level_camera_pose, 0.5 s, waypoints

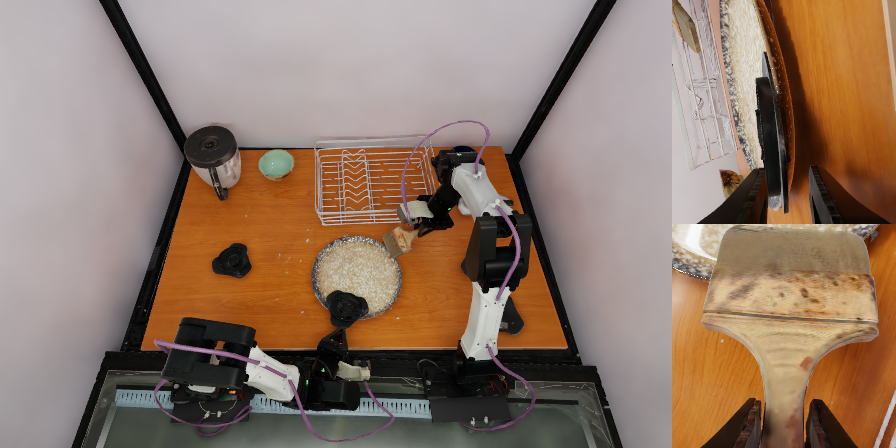R 213 859 526, -32 94 -12, -28 3 96, 18. L -8 928 263, 33 37 87, -16 93 -34, 19. Camera 967, -2 84 54, 100 2 0
R553715382468594488472503596018 L498732316533537587484593466019

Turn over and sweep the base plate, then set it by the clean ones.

R553715382468594488472503596000 L499734321527538588486592464011
